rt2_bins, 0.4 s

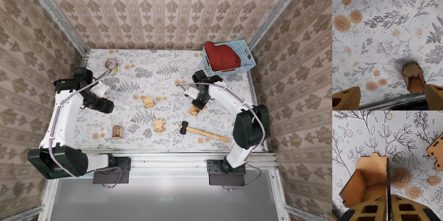R 335 -165 67, 0 1 -100, 82 -57 -1, 2. L 271 333 173, 7 -3 -100, -26 -97 1, 66. Camera 23 21 850, 33 0 -94, 2 -100 1

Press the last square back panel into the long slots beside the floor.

0 128 128 127 128 128 128 255 128 128 128 128 128 128 71
